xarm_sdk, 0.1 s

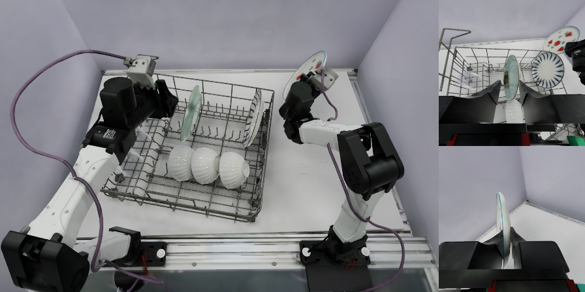R 512 -274 210, 78 -62 4, -59 -76 -29, 12. L 376 186 288, 88 -38 -29, -31 -92 23, 40. Camera -111 44 856, 50 0 -87, -1 -100 0
right.set_servo_cartesian([512.4, -273.7, 209.6, -83.0, -72.7, -135.2])
right.set_gripper_position(115)
left.set_servo_cartesian([376.0, 185.7, 287.9, 141.2, -68.0, 17.9])
left.set_gripper_position(386)

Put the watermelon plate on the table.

right.set_servo_cartesian([505.2, -292.1, 221.2, -78.0, -59.4, -136.7])
right.set_gripper_position(0)
left.set_servo_cartesian([376.4, 163.6, 263.4, 147.0, -68.9, 7.1])
left.set_gripper_position(381)
